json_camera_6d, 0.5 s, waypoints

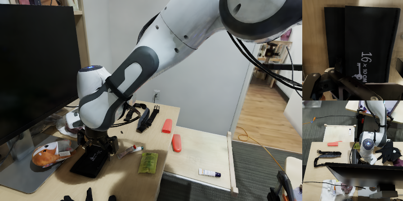R -195 211 688, -5 89 46, 96 17 -22, 88. Camera 526, 5 -89 -46
{"arm": {"position": [-0.195, 0.211, 0.688], "rotation": [0.271, -0.433, 0.860, 0.961, 0.169, -0.218], "gripper": 0.088}}

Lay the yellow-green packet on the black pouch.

{"arm": {"position": [-0.175, 0.169, 0.664], "rotation": [0.266, -0.433, 0.861, 0.963, 0.166, -0.214], "gripper": 0.087}}
